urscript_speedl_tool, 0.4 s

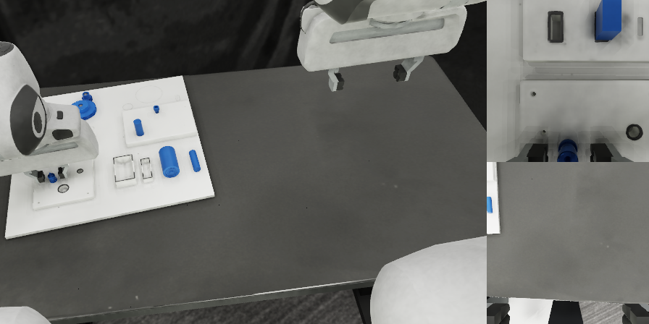R 168 379 490, 2 100 2, 98 -2 19, 78. L -373 666 561, 0 100 0, 97 0 25, 29. Camera 700, 0 75 66, 100 0 0

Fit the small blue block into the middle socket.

speedl(in_tool([0.000, 0.000, 0.000, 0.00, 0.00, 0.00]), a=5) # right
rq_move(0) # right
speedl(in_tool([-0.001, 0.000, -0.001, 0.00, 0.01, 0.00]), a=5) # left
rq_move(195) # left
